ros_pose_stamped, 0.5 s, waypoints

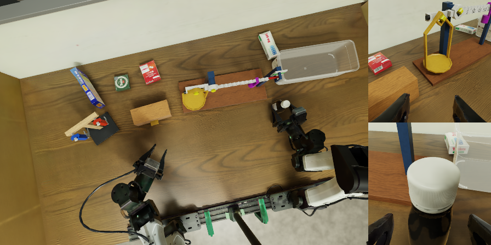R 374 -289 58, 95 10 -30, 11 -99 1, 68. L 319 229 195, 77 -60 -22, -62 -79 0, 36. Camera 330 135 935, 9 -1 -100, -22 -97 -1
right_pose: {position: {x: 0.3735, y: -0.2886, z: 0.0577}, orientation: {x: -0.806, y: -0.045, z: -0.589, w: 0.029}}
right_gripper: {position: 0.0685}
left_pose: {position: {x: 0.3192, y: 0.2292, z: 0.1947}, orientation: {x: 0.738, y: -0.255, z: 0.590, w: 0.204}}
left_gripper: {position: 0.0357}

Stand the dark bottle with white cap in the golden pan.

right_pose: {position: {x: 0.3730, y: -0.2884, z: 0.0559}, orientation: {x: -0.807, y: -0.043, z: -0.588, w: 0.030}}
right_gripper: {position: 0.0000}
left_pose: {position: {x: 0.3195, y: 0.2295, z: 0.1948}, orientation: {x: 0.740, y: -0.254, z: 0.589, w: 0.203}}
left_gripper: {position: 0.0369}
